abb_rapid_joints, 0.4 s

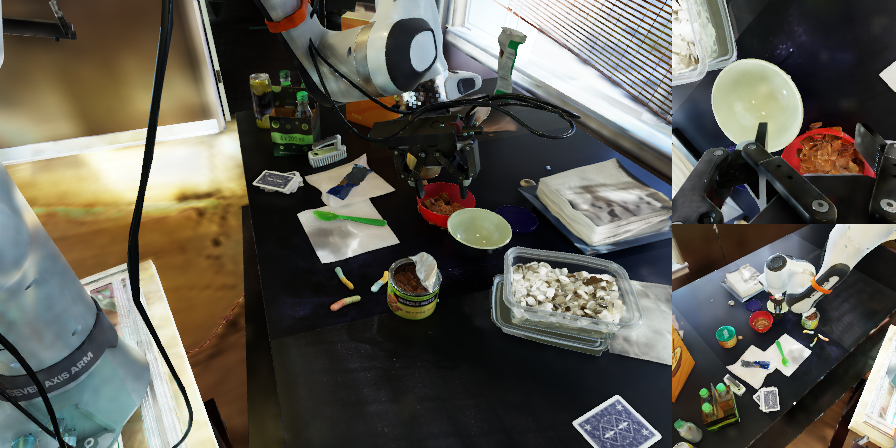R joints 12 24 -9 -121 -26 149 -3, 613 1 117, 15 -27 -95, -47 83 -30, 75. Camera 148 -411 553, 39 66 -64, 85 -53 -3
MoveAbsJ [12.4,24.0,-9.3,-120.6,-25.7,149.3,-2.7], vmax, fine, tool0;
g_MoveTo 75.3;

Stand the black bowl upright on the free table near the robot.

MoveAbsJ [11.2,30.1,-9.8,-118.0,-26.3,153.2,-2.2], vmax, fine, tool0;
g_MoveTo 35.7;
